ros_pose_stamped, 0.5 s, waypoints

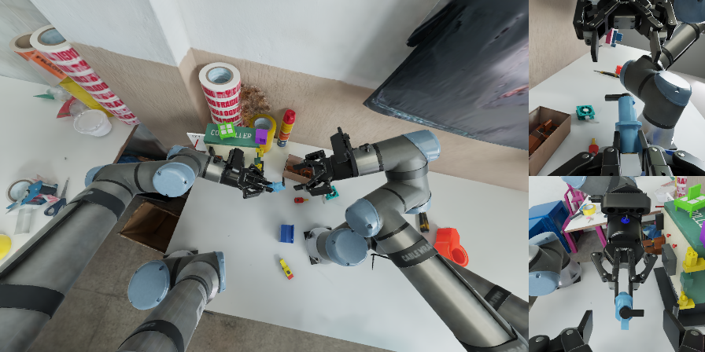R 231 -153 307, 8 81 -58, 95 -25 -21, 76. L 233 -78 236, -32 -90 -30, -94 26 24, 21. Camera 69 6 762, 37 -13 -92, -15 -99 7
right_pose: {position: {x: 0.2314, y: -0.1527, z: 0.3073}, orientation: {x: -0.731, y: -0.504, z: -0.297, w: 0.351}}
right_gripper: {position: 0.0756}
left_pose: {position: {x: 0.2332, y: -0.0780, z: 0.2356}, orientation: {x: 0.543, y: -0.598, z: 0.276, w: 0.521}}
left_gripper: {position: 0.0210}

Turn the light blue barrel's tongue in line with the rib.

right_pose: {position: {x: 0.2314, y: -0.1384, z: 0.2983}, orientation: {x: -0.732, y: -0.502, z: -0.294, w: 0.355}}
right_gripper: {position: 0.0360}
left_pose: {position: {x: 0.2333, y: -0.0780, z: 0.2356}, orientation: {x: 0.544, y: -0.597, z: 0.277, w: 0.521}}
left_gripper: {position: 0.0000}
